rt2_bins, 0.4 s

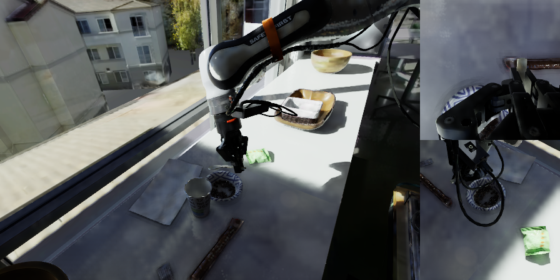R 546 129 180, -41 25 -88, 10 97 23, 11. Camera 317 556 613, 50 -66 -56, -82 -57 -7

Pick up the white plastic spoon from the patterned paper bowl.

0 126 114 86 98 122 139 254
